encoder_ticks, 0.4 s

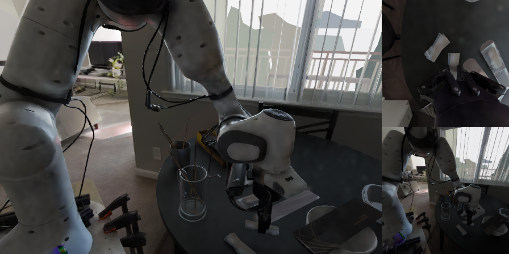R joints 0 30 -22 -129 26 156 9, 493 -224 50, 3 -1 -100, 78 62 1, 30. Camera 52 -504 562, 51 76 -39, 83 -56 1
2048,2386,1800,584,2349,3821,2150,30

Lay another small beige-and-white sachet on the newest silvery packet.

2042,2462,1830,733,2300,3738,2110,16
